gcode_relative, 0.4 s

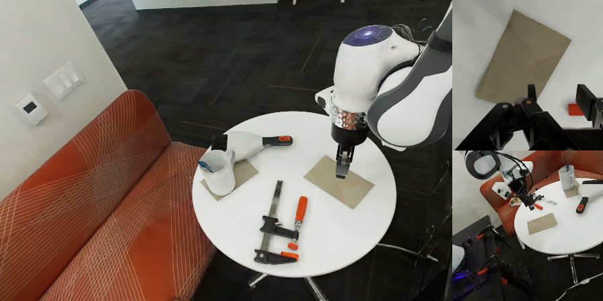R 443 70 119, 0 0 -100, -17 99 0, 48. Camera 362 531 699, 49 -49 -72, -82 -53 -20

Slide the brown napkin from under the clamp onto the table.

G91 G1 X0.6 Y0.1 Z-0.7 A0.0 B0.2 C0.0 S87.5
